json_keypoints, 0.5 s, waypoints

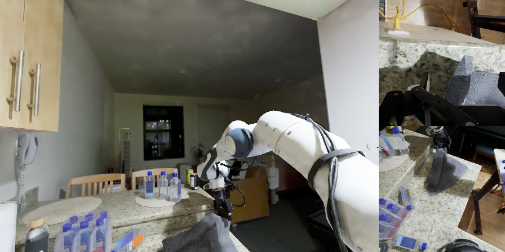R 587 -301 68, -30 8 -95, -92 25 31, 85. Camera 19 413 525, 76 -64 9, -64 -77 -3
{"arm": {"points": [623.6, -309.7, 181.5, 635.1, -314.0, 51.2, 539.2, -287.4, 83.9]}}

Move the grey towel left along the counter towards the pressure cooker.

{"arm": {"points": [614.1, -307.6, 159.8, 608.6, -306.2, 36.0, 551.7, -290.0, 54.2]}}
